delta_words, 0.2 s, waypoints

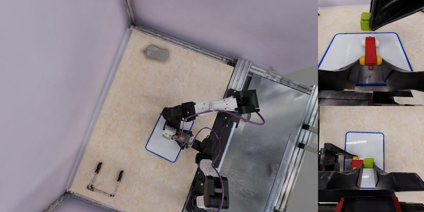R 60 1020 -99, -34 60 -73, -91 -1 42, 31. L 120 1104 -135, -87 22 44, 45 0 89, 67. Camera 1126, 0 100 4, 100 0 0

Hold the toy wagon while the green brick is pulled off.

R right 1 down 11 away 1 tipaway 1 tipright 1 close 31 L left 1 down 2 near 2 tipnear 1 close 41
